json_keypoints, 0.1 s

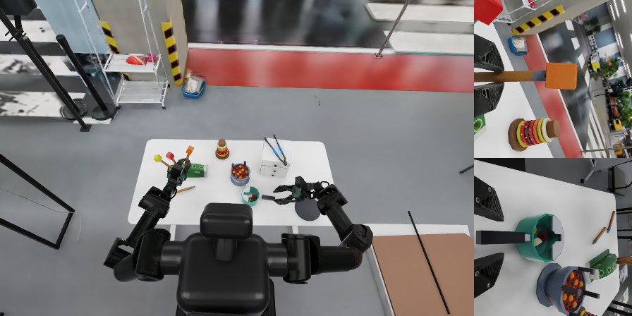R 417 -248 87, 12 81 -57, 99 -14 0, 44. L 585 244 165, 93 -20 -29, -28 -92 -26, 14. Camera -169 -22 1339, 55 -1 -83, 1 -100 2
{"right": {"points": [402.8, -345.3, 156.1, 384.7, -243.4, 87.5, 448.4, -252.6, 87.2]}, "left": {"points": [472.8, 268.5, 199.7, 580.1, 228.5, 160.2, 589.7, 259.7, 169.1]}}

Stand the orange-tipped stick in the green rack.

{"right": {"points": [402.6, -345.1, 156.3, 384.1, -243.1, 87.6, 448.9, -252.5, 87.3]}, "left": {"points": [476.7, 265.2, 195.8, 591.2, 239.9, 168.8, 594.6, 259.3, 172.3]}}
